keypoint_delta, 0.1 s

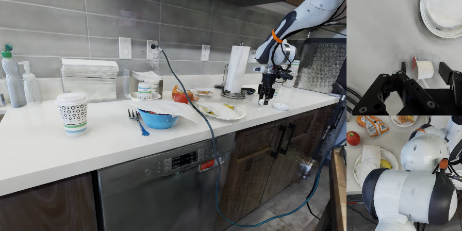R 555 270 1015, 1 100 -1, 2 -1 -100, 60. Camera 291, 3 36 93, 100 -7 0

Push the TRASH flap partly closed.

R500504505498499497499501506
